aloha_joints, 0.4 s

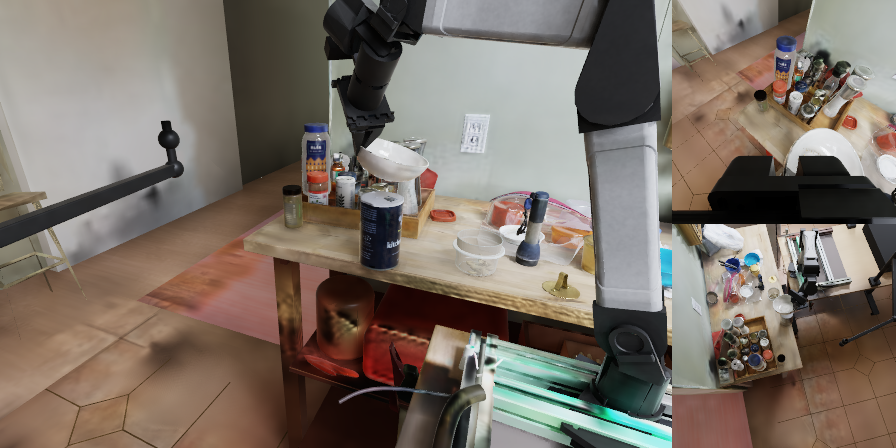R joints 14 106 114 -57 27 23, 450 48 237, 67 -30 -68, -36 -93 6, 3. Camera -39 482 363, 73 -57 -38, -62 -79 0
[0.242, 1.855, 1.984, -1.001, 0.472, 0.410, 0.05]

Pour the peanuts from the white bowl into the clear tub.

[0.313, 2.115, 2.297, -1.020, 0.377, -0.164, 0.00]
